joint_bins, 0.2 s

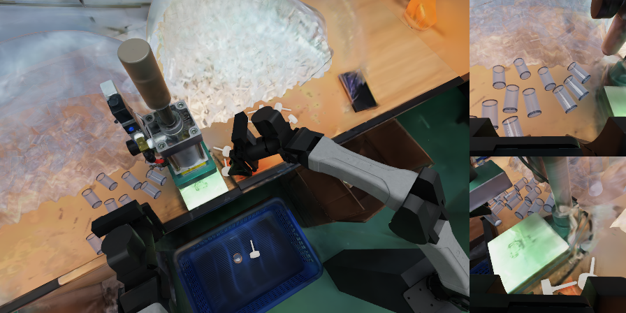R joints 22 148 127 -22 -36 -8, 539 22 38, 32 77 -55, 79 -54 -29, 34. L joints -1 111 70 7 -1 -1, 515 299 63, 83 1 -56, 1 -100 0, 49. Camera 336 126 716, 32 -18 -93, -48 -88 0

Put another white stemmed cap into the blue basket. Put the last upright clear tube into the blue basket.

128 128 128 128 128 128 120 128 128 129 128 128 128 166
